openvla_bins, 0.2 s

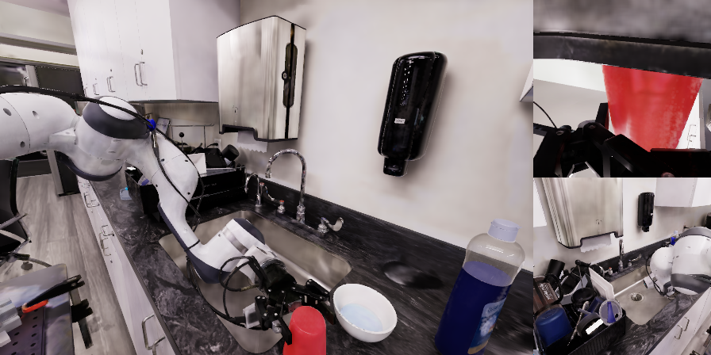R 81 264 377, 40 13 -91, 91 -9 39, 84. Camera 420, 4 -96 -29

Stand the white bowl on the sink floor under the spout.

126 101 131 146 126 135 255
